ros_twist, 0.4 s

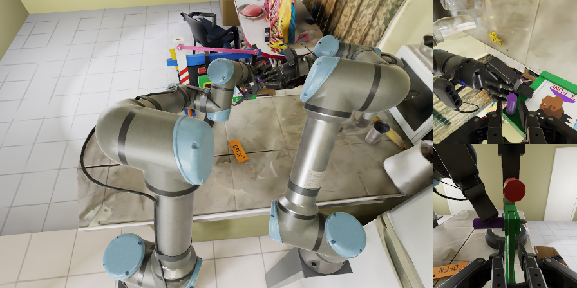R 656 -173 197, -7 97 -25, 100 7 0, 24. L 624 -168 255, 56 -55 -62, -6 72 -69, 29. Camera -155 49 945, 56 -3 -83, -9 -100 -3

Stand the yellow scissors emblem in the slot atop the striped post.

right_twist: {linear: {x: 0.009, y: -0.133, z: 0.023}, angular: {x: -0.07, y: -0.02, z: -0.02}}
right_gripper: {position: 0.029}
left_twist: {linear: {x: -0.059, y: 0.058, z: 0.065}, angular: {x: 0.00, y: 0.00, z: 0.00}}
left_gripper: {position: 0.029}
